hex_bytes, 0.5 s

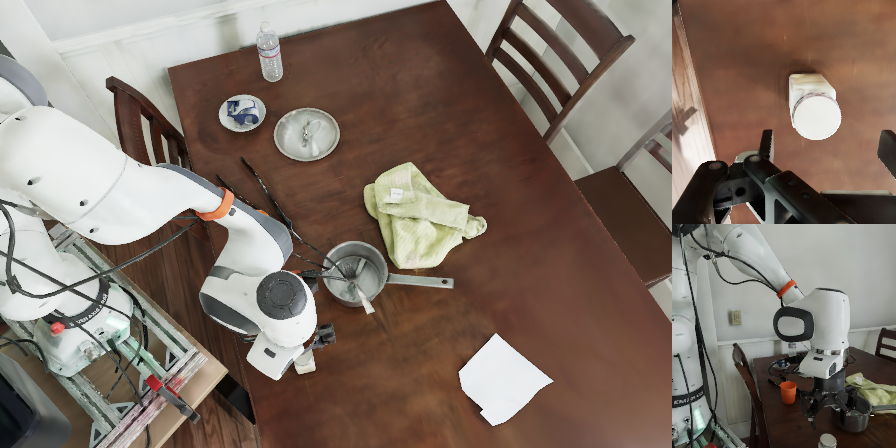R -77 971 207, 0 100 0, 97 0 22, 78. Camera 1123, 0 89 45, 100 0 0

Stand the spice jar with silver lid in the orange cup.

7FF80296480C80A7C71F0
